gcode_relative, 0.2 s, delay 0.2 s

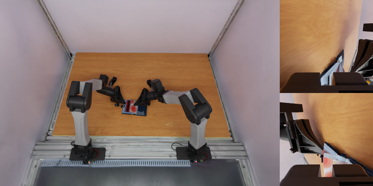R 294 33 47, 9 86 -51, -9 -50 -86, 0. L 323 111 14, -8 -86 -50, -7 -49 87, 0. Camera -141 14 947, 50 -1 -86, -1 -100 1

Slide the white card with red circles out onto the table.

T1 G91 G1 X0.3 Y0.1 Z-2.1
